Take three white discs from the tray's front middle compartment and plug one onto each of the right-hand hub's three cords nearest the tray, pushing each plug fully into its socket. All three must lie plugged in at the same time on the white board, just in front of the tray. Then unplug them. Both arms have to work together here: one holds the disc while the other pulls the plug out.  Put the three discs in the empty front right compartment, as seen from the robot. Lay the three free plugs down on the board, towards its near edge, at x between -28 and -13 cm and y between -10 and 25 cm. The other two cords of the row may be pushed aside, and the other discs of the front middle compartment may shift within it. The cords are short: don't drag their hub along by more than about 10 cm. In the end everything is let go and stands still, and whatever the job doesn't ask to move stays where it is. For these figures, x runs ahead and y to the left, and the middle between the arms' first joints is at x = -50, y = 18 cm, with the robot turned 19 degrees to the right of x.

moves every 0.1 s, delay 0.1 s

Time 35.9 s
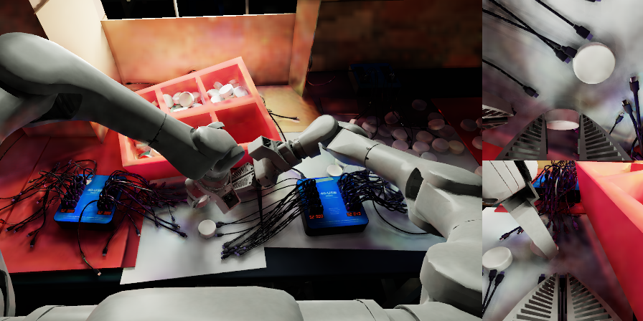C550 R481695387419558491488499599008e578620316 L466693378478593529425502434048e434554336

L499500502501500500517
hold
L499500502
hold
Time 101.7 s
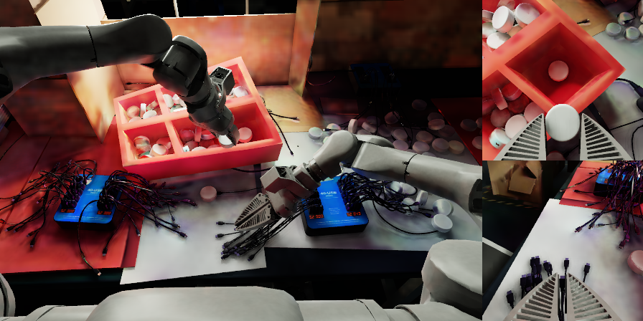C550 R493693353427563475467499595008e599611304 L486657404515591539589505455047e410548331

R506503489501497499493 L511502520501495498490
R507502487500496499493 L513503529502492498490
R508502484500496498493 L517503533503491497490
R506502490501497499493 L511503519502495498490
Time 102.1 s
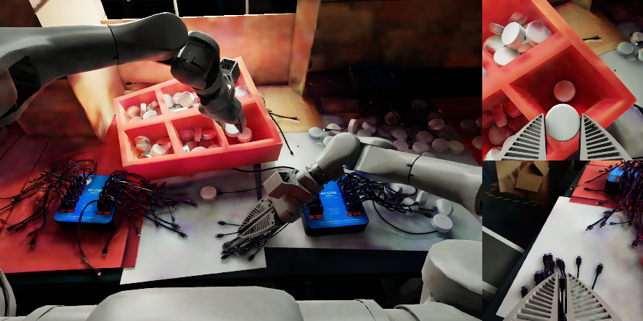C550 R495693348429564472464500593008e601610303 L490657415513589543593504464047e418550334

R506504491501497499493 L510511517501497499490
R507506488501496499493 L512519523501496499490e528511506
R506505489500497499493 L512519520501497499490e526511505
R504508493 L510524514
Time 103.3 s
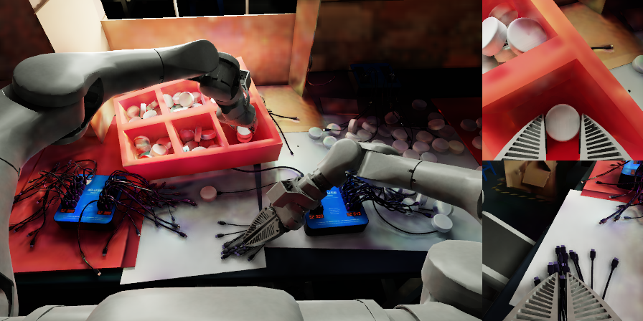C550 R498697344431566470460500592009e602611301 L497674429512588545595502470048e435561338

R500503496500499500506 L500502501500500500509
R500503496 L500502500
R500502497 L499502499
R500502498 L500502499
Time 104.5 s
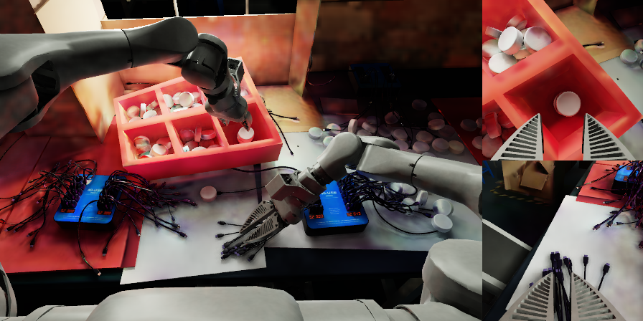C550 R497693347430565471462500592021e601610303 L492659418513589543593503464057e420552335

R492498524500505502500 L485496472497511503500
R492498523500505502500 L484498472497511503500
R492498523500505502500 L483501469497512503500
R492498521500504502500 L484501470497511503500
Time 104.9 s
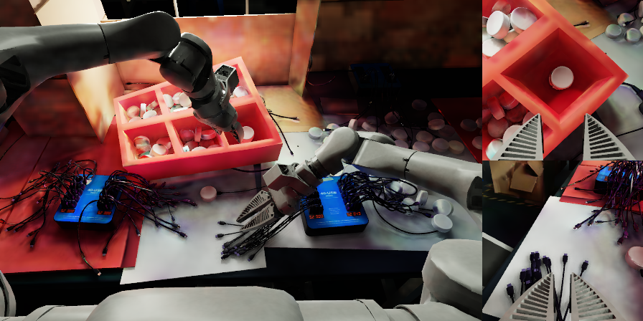C550 R494693356427564475468500595021e598611306 L486659405516592536586505449057e413549332

R491499523500505502500 L483504471496512503500
R489498526500505502500 L482507471496514504500
R492498519500504502500 L487505479497510503500
R492498519500504502500 L488510482497509502500
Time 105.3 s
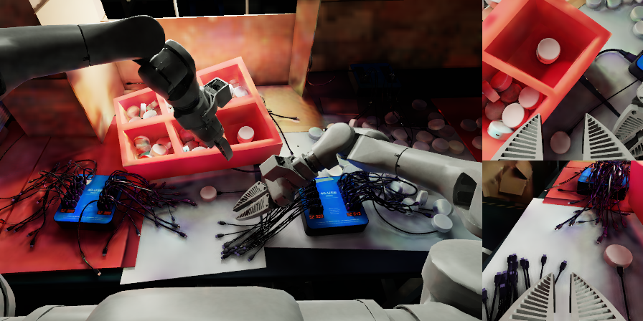C550 R491693364425563480473499596021e594613309 L480661394517594528576506435057e406548329

R491499523499505502500 L485516481496512503500
R491498520500504502500 L486517481496510503500
R492498519500504502500 L488522487496510502500
R491498521500505502500 L488529493496511502500
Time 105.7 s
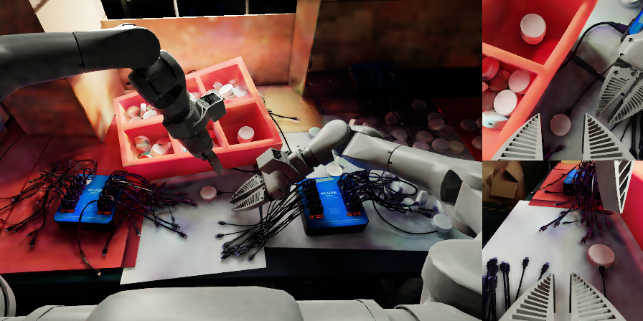C550 R489694372423561483478499598021e590615311 L474667388517596521565505424057e404550329

R491498521500504502500 L488531493496510503500
R492499520499504502500 L491530494497509503500
R492498519499504502500 L493527495497507502500
R492498516500503502500 L497522497498505501500e509502504
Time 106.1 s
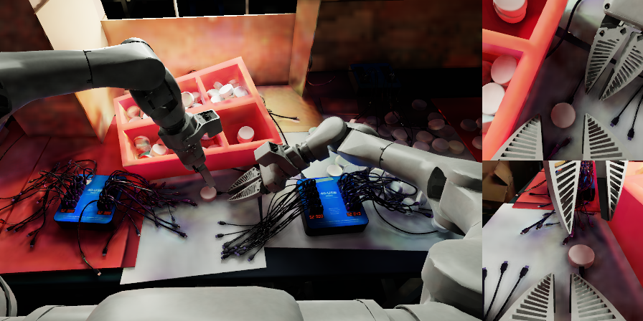C550 R486694380421560488484499599021e586616314 L469679386515598514553504415057e405555331

R493498513500503502500 L498516499499504500500e509500503
R494499509 L502509504
R494499508 L502508504
R494499507 L501509501
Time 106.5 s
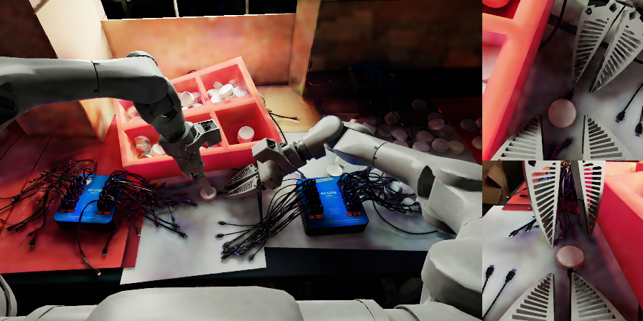C550 R484695384420559490487499599021e583617315 L468686385516598512549503413057e407556332

R495499505500501501500 L501508501
R496498504 L501506502
R496498505 L500506502
R496498505500502501500 L500506501
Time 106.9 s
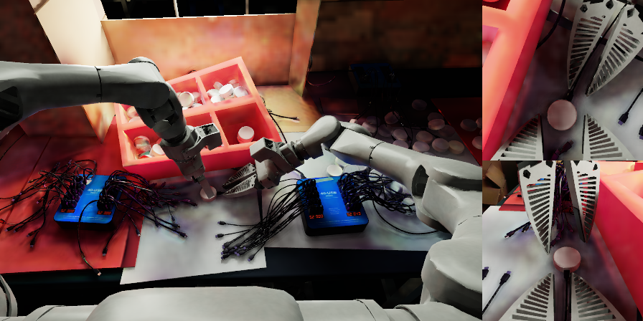C550 R483695385420559490487499599021e581618316 L468689385516598512549503413057e408558332

R496498505 L501505501
R497499504 L501505502
R498499504 L500503502
R499498503
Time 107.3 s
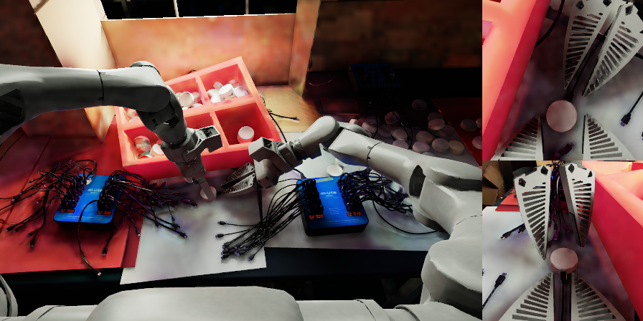C550 R482696386419559491488499599021e580618316 L468691385516598512549503413057e408559333

R499497502
R499497501
R499497501
R500498501
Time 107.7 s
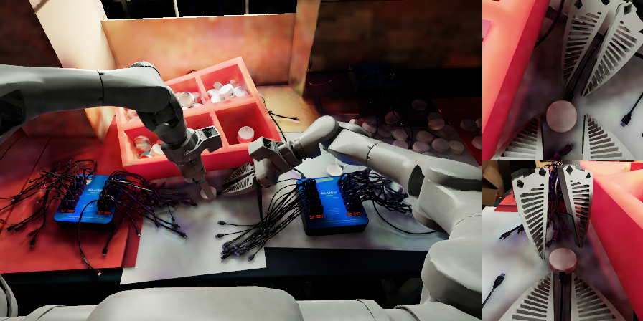C550 R482695387419558491489499599021e580618316 L468691385516598512549503413057e408559333

hold
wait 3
R497503499500502500500 L501507501500502500500
R494507498500503500500 L501513501500503500500
R493509498 L504514499
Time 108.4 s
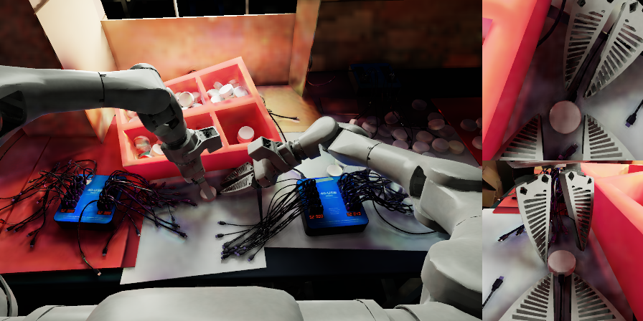C550 R481695387419558493490499600021e580619316 L468693386516598513547504412057e409560333

R493508499 L504513499
R494507499 L503510498
R496507499 L503507498
R498506499 L502503499
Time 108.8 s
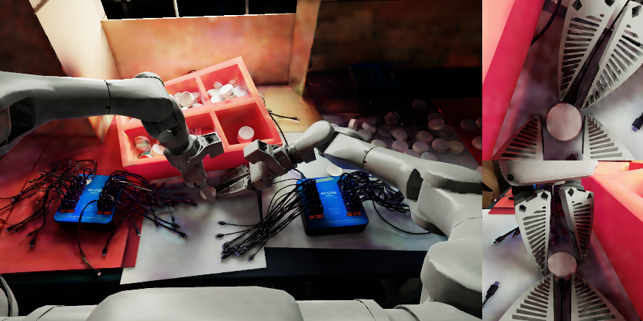C550 R478697386418557494492499600021e579620316 L469697386516598512547503412057e410562334

R499505500
R500505500 L501500499499500500492
R500504499 L501500499499500500492
R501504499 L501500499500500500484
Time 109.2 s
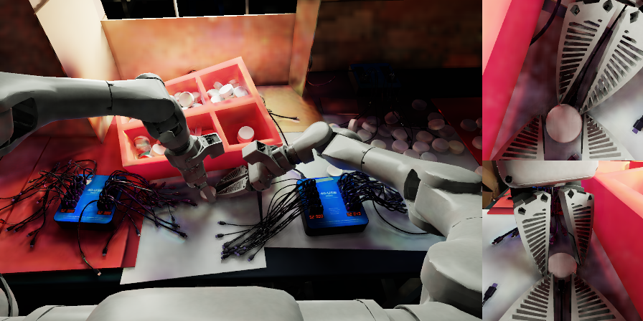C550 R477697386418557494492499600021e578620316 L469698386516598512547503412051e411563334

R501504499 L500500499500500500484
R501503500 L500500499500500500484
L500500499499500500492
L500500499499500500492
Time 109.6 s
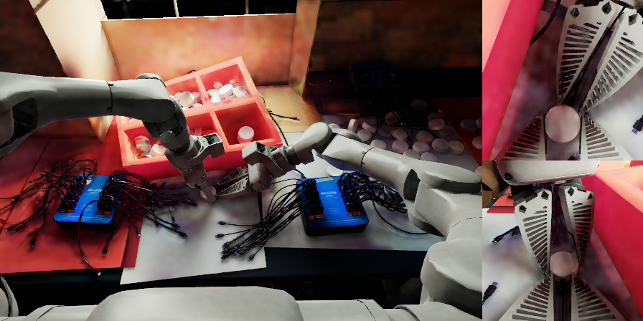C550 R477698386419558494492499600021e578620316 L469698386516598512547503412048e411563334

R500501500500500500492 L500500500500500500492
R500500500500500500492
R500500500500500500489
R500500500500500500491
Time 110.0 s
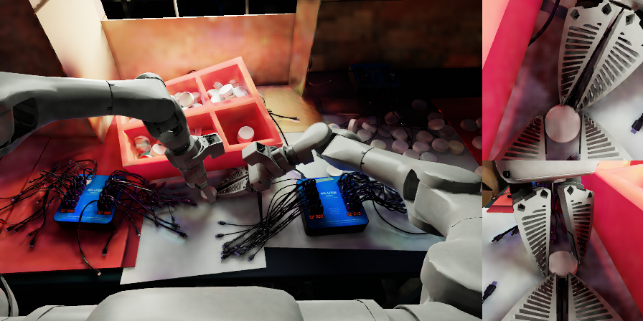C550 R477698386419558494492499600011e578620316 L469698386516598511547503412048e411563334

R500500500500500500493
R500500500500500500495
R500500500500500500495
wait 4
R503500500
R506500500
R508499500
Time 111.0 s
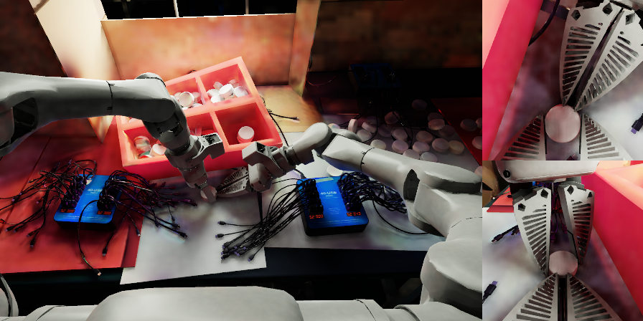C550 R478699386419558494492499600009e578620316 L469698386516598511547503412048e411563334

R508499500
R506499500
R504498500
R504497500
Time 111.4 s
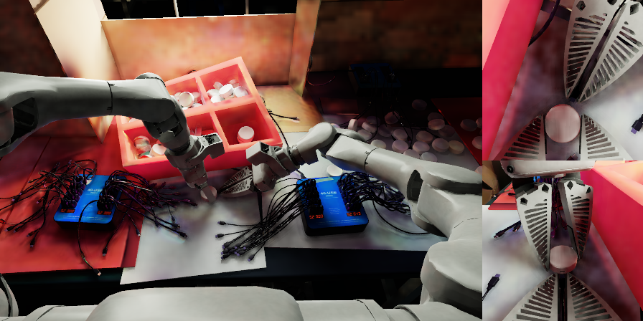C550 R480699386419558494492500600009e579620315 L469698386516598511547503412048e411563334

R505496500
R505495501
R502495501
R499496501
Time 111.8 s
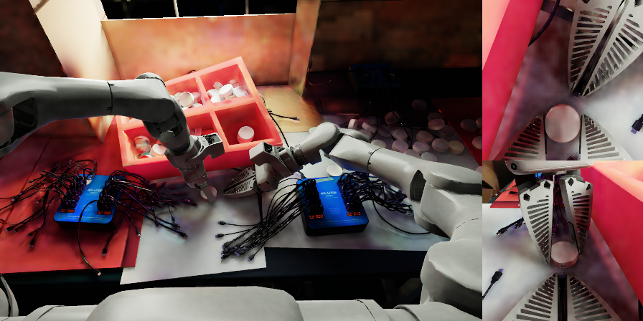C550 R483699386419559493492500600009e580620315 L469698386516598511547503412048e411563334

R499496501
R499496502
R499497501
R499498501
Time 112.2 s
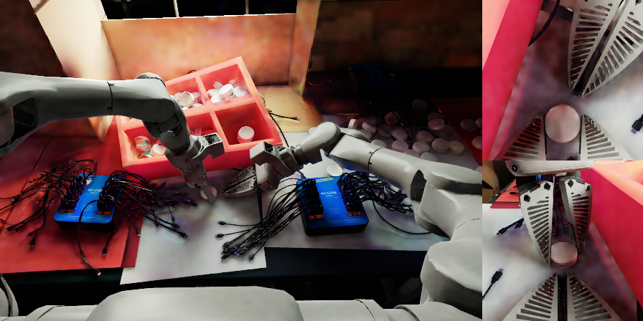C550 R483699386419558494492499600009e581620315 L469698386516598511547503412048e411563334

R499498500
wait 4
R502495494500499500492 L501485500
R504491488500497499492 L501470500
R507493487500497498492 L507461503502494498490
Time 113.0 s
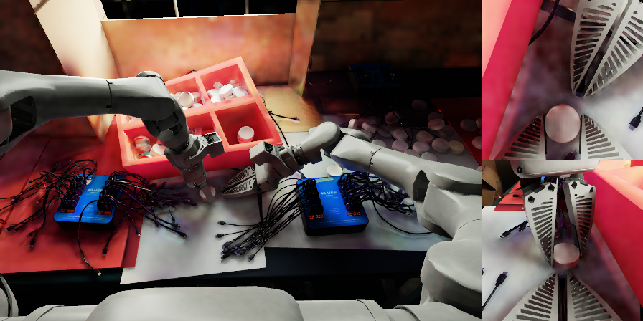C550 R482696384419558492490499600009e582619314 L469695386516598511546503411048e410561334

R508497487500497498492 L509461503503489497490
R509500487500497498492 L506466501503489497490
R509502485500497497492 L507466502504489497490
R509502483500497497492 L509464503504489497490
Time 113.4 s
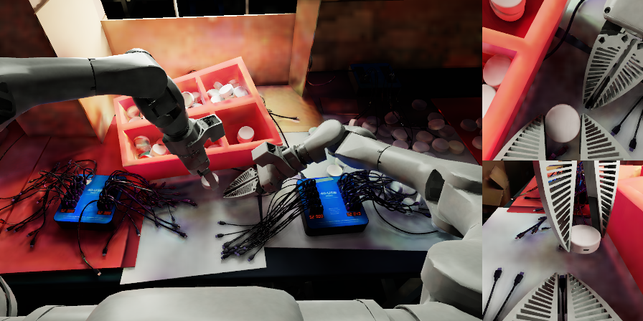C550 R484694379420558489486499599009e586617313 L472680386517597518559504419048e405555331

R509503484500497497492 L509465504503490497490
R510503483501496497492 L511466509504488496490
R511503481501496497492 L514465514505486496490
R509503485500497498492 L512472513504490497490
